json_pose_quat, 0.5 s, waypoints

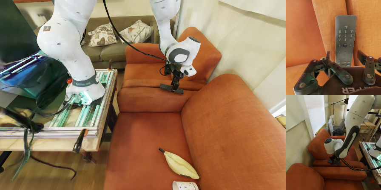R 500 130 227, -18 -2 -98, 17 98 -5, 74. Camera 314 -474 816, -3 68 -74, 100 1 -3
{"arm": {"position": [0.500, 0.130, 0.227], "rotation": [0.092, -0.085, -0.992, 0.016], "gripper": 0.074}}

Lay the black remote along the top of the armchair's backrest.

{"arm": {"position": [0.498, 0.130, 0.218], "rotation": [0.092, -0.084, -0.992, 0.016], "gripper": 0.064}}
